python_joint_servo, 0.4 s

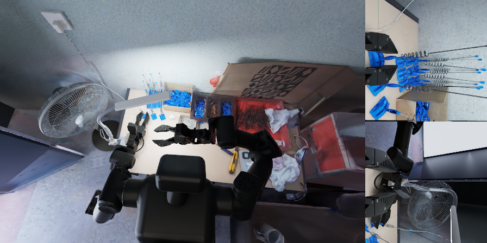R joints -48 -38 41 -145 -84 61 -4, 259 126 302, 4 89 -46, 100 -4 0, 45. L joints 24 26 0 -118 24 15 9, 472 261 40, 94 -7 -35, -7 -100 0, 25. Camera 37 -10 1157, 34 1 -94, 6 -100 1
right.servo_j([-0.845, -0.660, 0.721, -2.524, -1.470, 1.073, -0.066])
right.gripper.move(0.045)
left.servo_j([0.425, 0.450, -0.008, -2.064, 0.420, 0.270, 0.150])
left.gripper.move(0.025)

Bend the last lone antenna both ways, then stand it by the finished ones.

left.servo_j([0.508, 0.458, 0.020, -2.136, 0.425, 0.260, 0.157])
left.gripper.move(0.026)
